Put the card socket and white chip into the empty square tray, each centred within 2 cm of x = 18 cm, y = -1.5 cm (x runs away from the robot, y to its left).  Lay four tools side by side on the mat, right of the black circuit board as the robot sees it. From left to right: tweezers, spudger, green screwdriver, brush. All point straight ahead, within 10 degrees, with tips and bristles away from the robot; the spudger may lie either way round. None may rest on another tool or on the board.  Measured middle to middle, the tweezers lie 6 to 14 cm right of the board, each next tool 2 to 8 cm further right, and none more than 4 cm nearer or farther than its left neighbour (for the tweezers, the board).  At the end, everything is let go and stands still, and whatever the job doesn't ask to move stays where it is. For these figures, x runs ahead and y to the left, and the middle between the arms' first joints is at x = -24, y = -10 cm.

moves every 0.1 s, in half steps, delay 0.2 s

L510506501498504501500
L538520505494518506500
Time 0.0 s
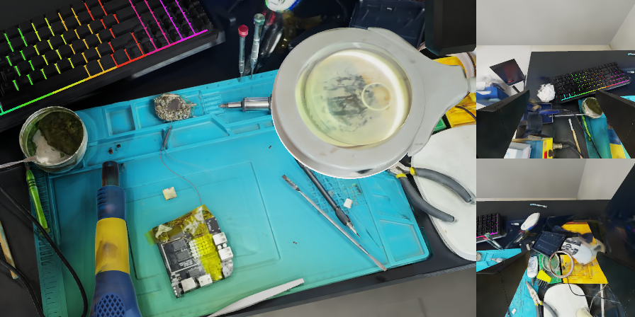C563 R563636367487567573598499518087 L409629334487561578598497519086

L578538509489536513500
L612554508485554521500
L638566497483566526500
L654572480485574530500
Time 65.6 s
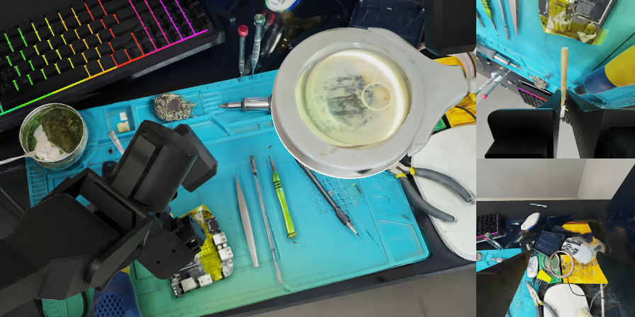C563 R563636367487567573598499518086 L482682337507576565423545456005

L665534476503514475500
L626530473500510481500
L575518481500506488500
L530508491500502496500
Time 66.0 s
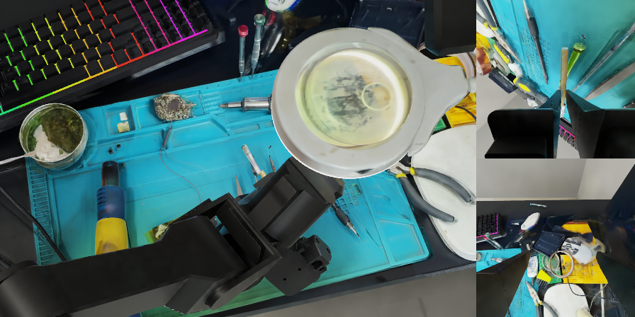C563 R563636367487567573598499518086 L513688334524572566427558464005

L506500499
hold
hold
hold
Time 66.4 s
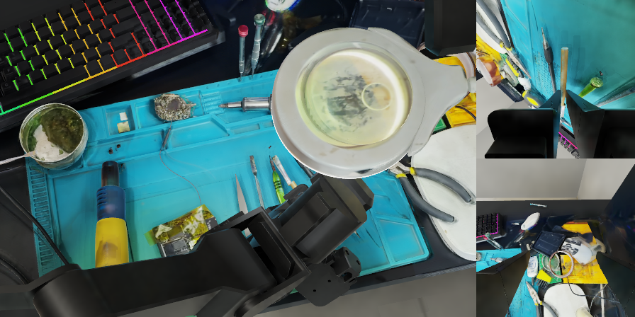C563 R563636367487567573598499518086 L519690332527571565429560464005

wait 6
L507504500493508509500
L511506498485514518500
L511504498483518522500
L509506495483520522500
L506506494481520523500
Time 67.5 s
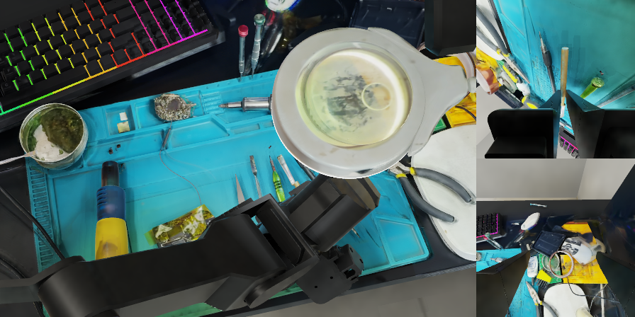C563 R563636367487567573598499518086 L520691332525577559422552465005

L504508491481520523500
L499510491482516517500
L499512491485514514500
L500512496491508508500
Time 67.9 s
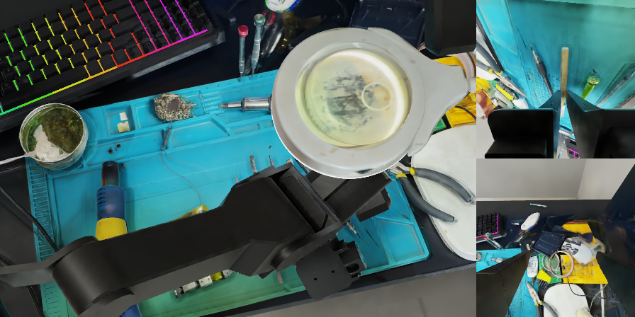C563 R563636367487567573598499518086 L521693331519588544411534471005

L500510500496504505500
L500506500
hold
L502500499500500500514
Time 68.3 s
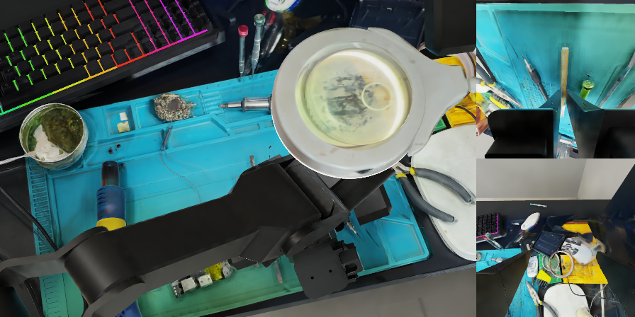C563 R563636367487567573598499518086 L521695330517591539408529473005

L502500499499500498508
hold
L500498500500500500495
L498494497497494495500
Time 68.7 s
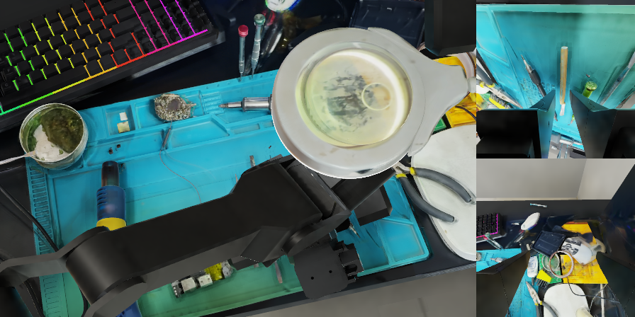C563 R563636367487567573598499518086 L521695330517591539408529473013

L499486494493490488500
L499490494486482480500
L499496498480478475500
L499504498477474474500
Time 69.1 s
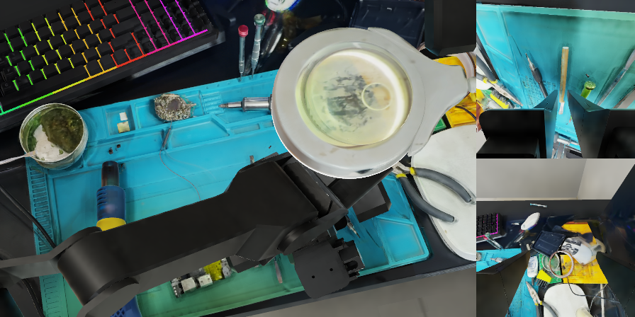C563 R563636367487567573598499518086 L521693330521591536412534466012

L499504498478476476500
L500500500478476476500
L500500500478476476500
L500500500476476475500
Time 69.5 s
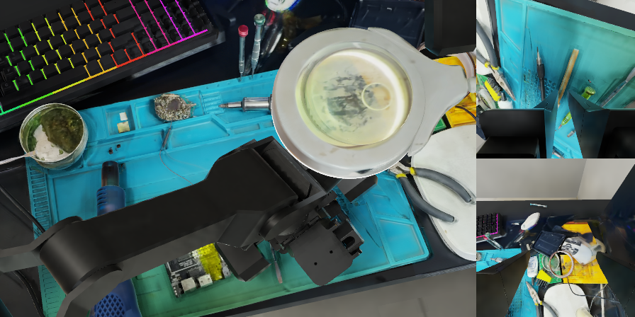C563 R563636367487567573598499518086 L520694330529591528425540448012

L502500499476476475500
L500498500477476477500
L500496500477476477500
L498496501475476478500
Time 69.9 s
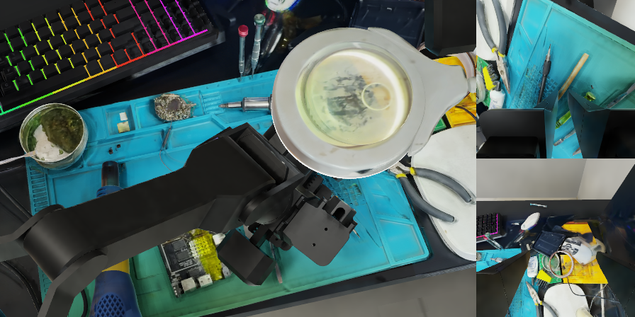C563 R563636367487567573598499518086 L520694330540589520443542429012

L498494501472476477500
L498492501473478479500
L498492501473478479500
L498490501473478479500
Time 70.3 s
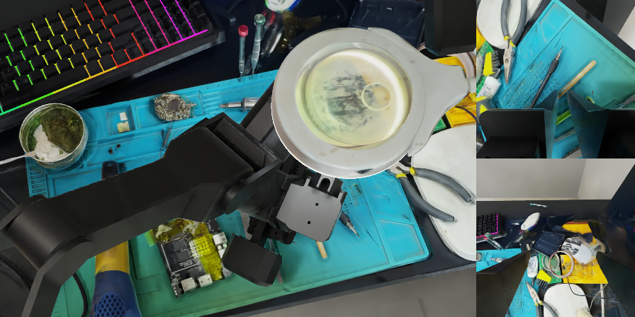C563 R563636367487567573598499518086 L519693330551585513463535414012

L496490500471478478500
L493492497484486489500
L492496495495492499500
L492496495501496502500
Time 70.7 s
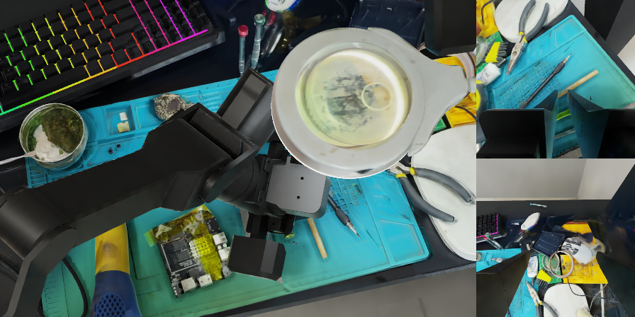C563 R563636367487567573598499518086 L519692330562579506483521404012

L492498495501496502500
L492498495501496502500
L493496497501494502500
L492496495501494502500
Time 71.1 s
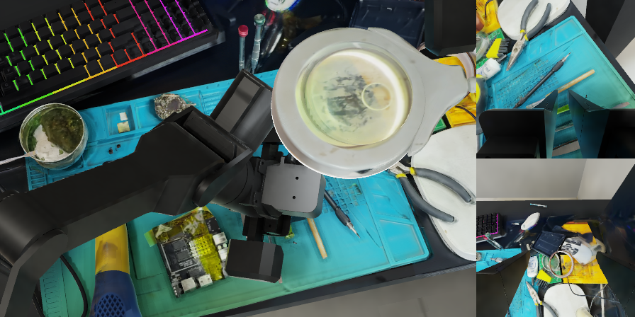C563 R563636367487567573598499518086 L517691329560580509484523404012

L490498494499494503500
L493498497
L496498498501498502527
L493498497501496502527
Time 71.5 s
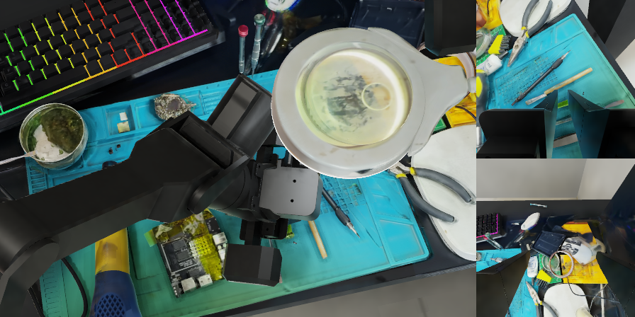C563 R563636367487567573598499518086 L516690328558581511487523403012

L491498493502496503515
L491496496501496502500
L495498496
hold
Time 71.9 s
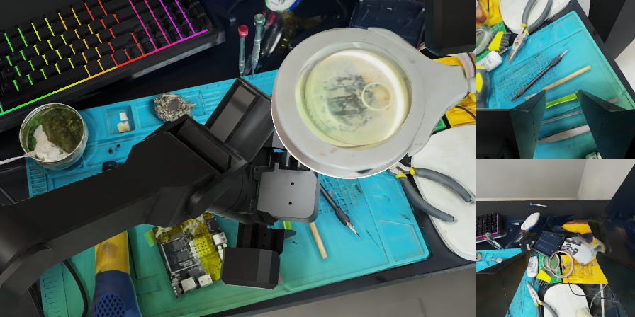C563 R563636367487567573598499518086 L514690328557581513489524404041

hold
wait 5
L490496494502494503500
L464488482505480509500
L434484467510464513500
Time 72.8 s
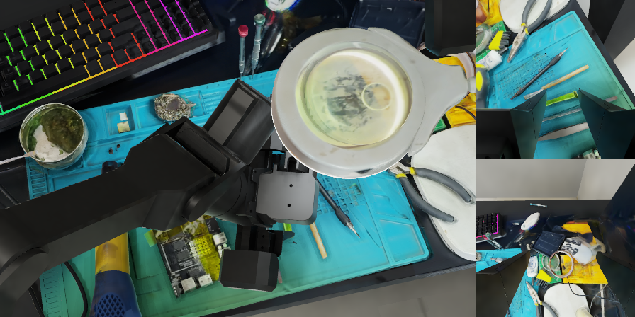C563 R563636367487567573598499518086 L514689327556581514490524403041

L414482461514456515500
L415484462514458512500
L439490476510470506500
L472498489504486502500
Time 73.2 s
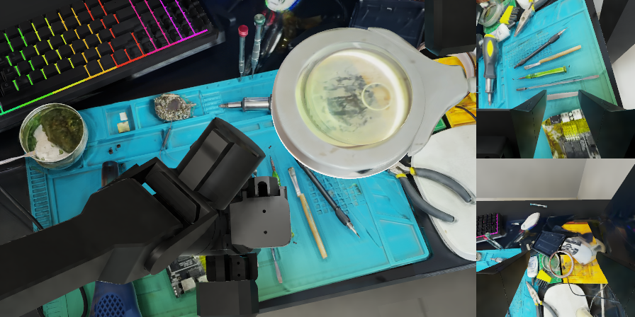C563 R563636367487567573598499518086 L501686320543584532509531405041

L493500497
hold
hold
hold
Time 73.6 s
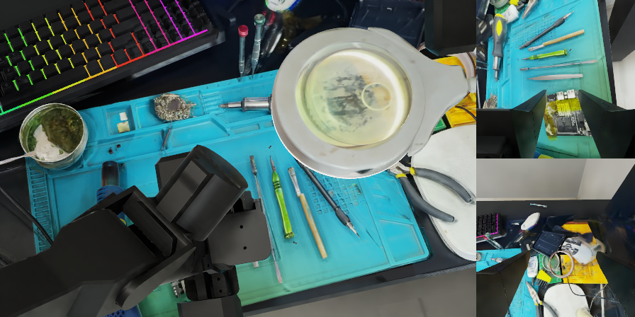C563 R563636367487567573598499518086 L495685318538584539518534408041

L485482506499496498500
L448444515499482494500
L405402520496464489500
L377384508495456484500
L379394493496458486500
